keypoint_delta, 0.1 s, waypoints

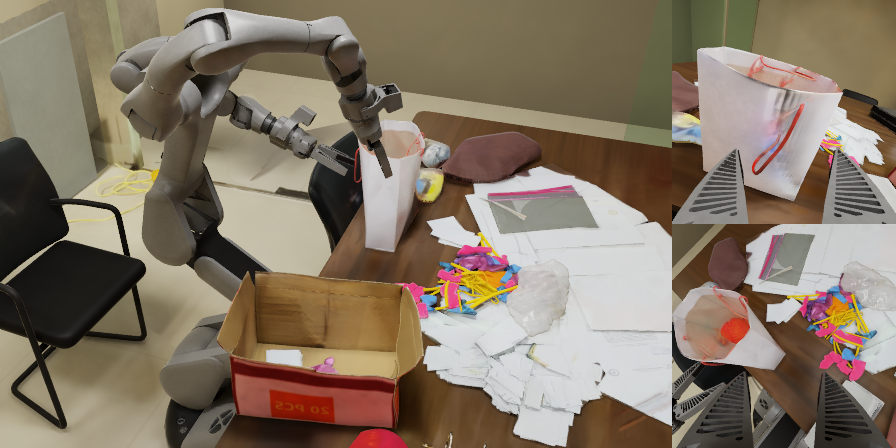R 108 900 1597, 27 91 33, 36 22 -91, 94. L 34 1050 1825, 88 36 -31, -20 -30 -93, 119. Camera 1265, 0 56 83, 100 0 0

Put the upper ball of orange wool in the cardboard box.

R503500515496498506500502498 L500500500499499496501501504
